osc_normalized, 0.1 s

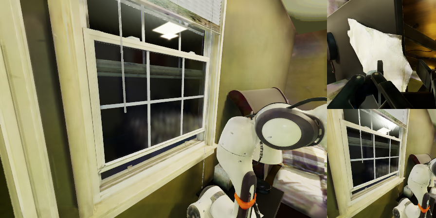R 408 -92 8, -17 -79 -59, 11 58 -81, 49. Camera 228 538 711, 74 -64 -20, -65 -76 1

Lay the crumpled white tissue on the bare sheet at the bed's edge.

[-0.002, 0.000, 0.001, 0.000, 0.000, 0.000, 0.77]
